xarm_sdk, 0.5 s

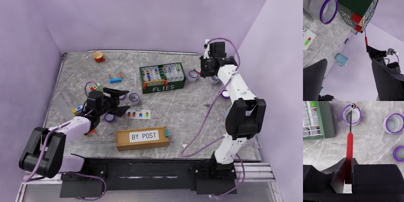R 459 -279 186, 62 4 -78, 6 -100 -1, 12. L 326 116 146, 71 -55 -44, 52 -1 85, 82. Camera -164 16 965, 51 -3 -86, -1 -100 2
right.set_servo_cartesian([458.8, -278.9, 186.4, -179.3, -38.8, 2.9])
right.set_gripper_position(113)
left.set_servo_cartesian([325.7, 116.3, 145.7, 117.3, 16.5, 60.3])
left.set_gripper_position(797)

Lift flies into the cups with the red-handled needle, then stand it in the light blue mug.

right.set_servo_cartesian([462.3, -281.8, 186.6, -179.7, -38.6, 3.2])
right.set_gripper_position(0)
left.set_servo_cartesian([325.7, 116.3, 145.9, 117.2, 16.5, 60.3])
left.set_gripper_position(795)
